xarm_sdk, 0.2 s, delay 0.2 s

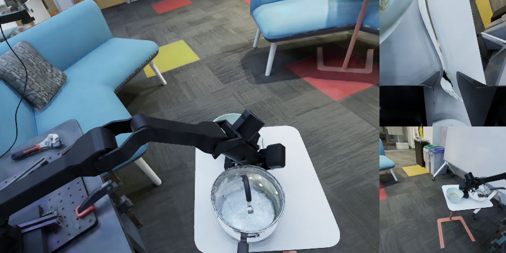R 637 -120 21, 55 -26 -79, 46 -70 55, 27. Camera 322 -390 628, 27 66 -70, 84 -52 -18
arm.set_servo_cartesian([637.3, -120.0, 21.1, 145.4, -15.7, 43.5])
arm.set_gripper_position(266)

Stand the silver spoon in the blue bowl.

arm.set_servo_cartesian([637.7, -118.6, 14.1, 145.6, -15.7, 43.2])
arm.set_gripper_position(180)
